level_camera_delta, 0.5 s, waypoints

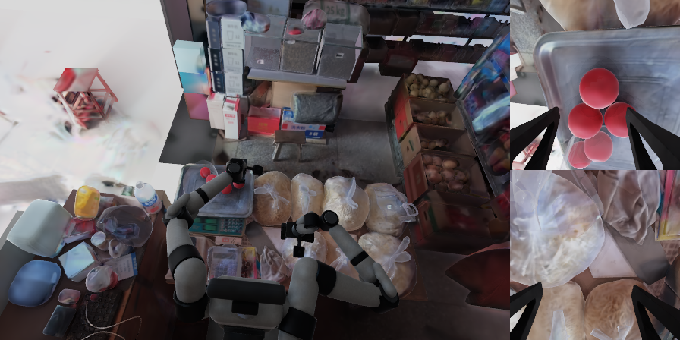R 198 1134 406, -4 100 1, -99 -4 9, 89. L -49 1110 704, 2 99 17, -10 17 -98, 68. Camera 1318, 2 83 55, 100 -2 0

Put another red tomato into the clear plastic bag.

L492575508499499500502
